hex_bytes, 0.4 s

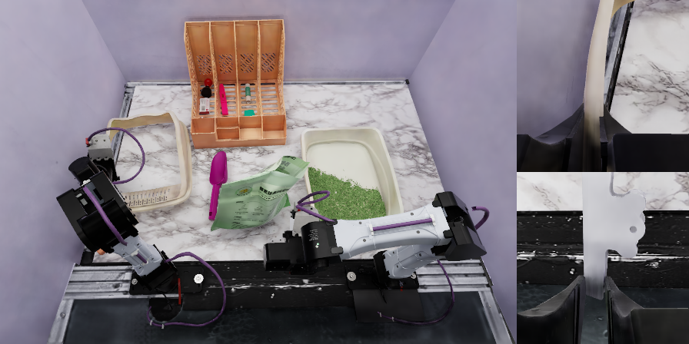R 101 819 193, -7 94 33, 100 7 0, 21. L -478 859 518, -31 35 88, 95 21 25, 11. Camera 928, 1 87 50, 100 -1 0

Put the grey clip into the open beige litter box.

90DA4877086D8807AEFEC73F82F83C800800800FFF
